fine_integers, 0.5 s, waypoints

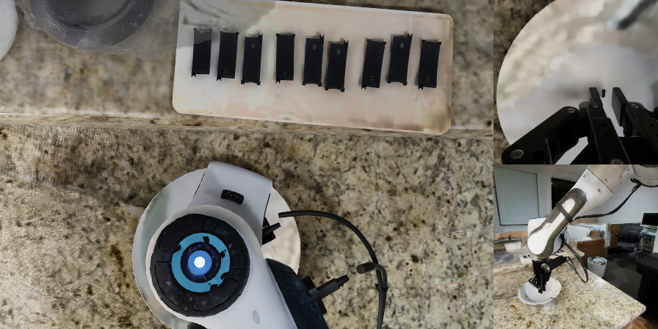R 535 258 30, 0 0 -100, -47 88 0, 18. Camera 554 222 803, 12 1 -99, 3 -100 -1
53458,25756,3007,-7672,30440,-61,1824

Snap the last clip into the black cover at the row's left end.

53870,25926,2548,-7599,30479,-4,1761
